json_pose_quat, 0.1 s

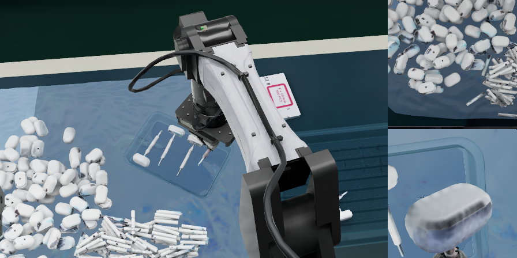R 449 -82 83, -5 -4 -100, -65 -75 6, 5. L 274 229 312, 45 0 -90, 0 -100 1, 94. Camera 55 -13 805, 51 -5 -86, -9 -100 0
{"right": {"position": [0.449, -0.082, 0.083], "rotation": [0.029, 0.936, -0.350, -0.016], "gripper": 0.005}, "left": {"position": [0.274, 0.229, 0.312], "rotation": [0.002, 0.973, 0.001, 0.229], "gripper": 0.094}}

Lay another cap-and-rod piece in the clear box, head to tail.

{"right": {"position": [0.447, -0.074, 0.085], "rotation": [0.052, 0.936, -0.348, -0.010], "gripper": 0.000}}
